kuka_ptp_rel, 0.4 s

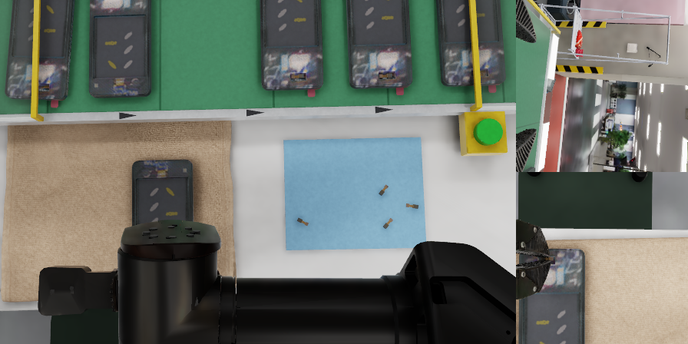R joints -66 -36 86 -127 -50 82 13, 294 -55 41, 0 19 -98, 100 0 0, 4. L joints 21 19 8 -112 25 -2 5, 497 362 165, 100 9 -4, 9 -99 8, 95. Camera 341 -201 840, 12 2 -99, -2 -100 -3

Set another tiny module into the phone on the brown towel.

R: PTP_REL {A1 -1.55, A2 0.13, A3 1.70, A4 0.95, A5 -2.38, A6 -1.43, A7 -1.96}
R: GRIP(0.0)
L: GRIP(94.6)
